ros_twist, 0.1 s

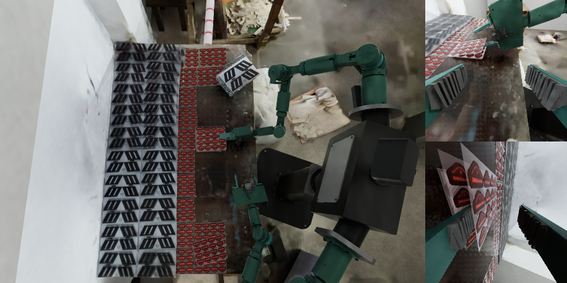R 468 -82 69, 86 37 -36, 33 14 93, 56. L 302 88 133, 40 -76 -50, -89 -47 0, 80. Camera 408 244 1471, 8 -20 -98, -94 -34 0

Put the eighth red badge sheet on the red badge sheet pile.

right_twist: {linear: {x: 0.007, y: 0.011, z: -0.004}, angular: {x: 0.00, y: 0.00, z: 0.00}}
right_gripper: {position: 0.080}
left_twist: {linear: {x: 0.000, y: 0.000, z: 0.000}, angular: {x: 0.00, y: 0.00, z: 0.00}}
left_gripper: {position: 0.080}
